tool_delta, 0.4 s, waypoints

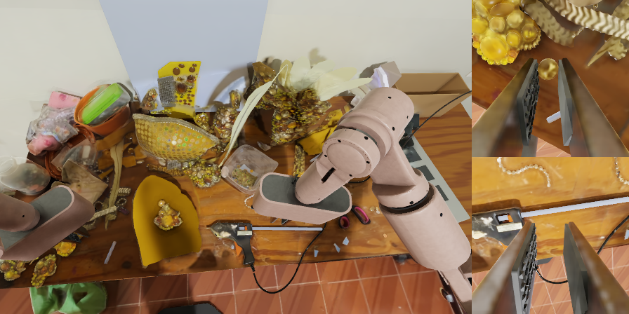R 150 553 120, 1 100 0, 99 -1 -15, 19. L -310 630 86, 0 100 0, 73 -1 68, 13. Camera 683, 8 90 44, 100 -9 0

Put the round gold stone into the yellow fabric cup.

R500500500500500500499 L486595462477505537495
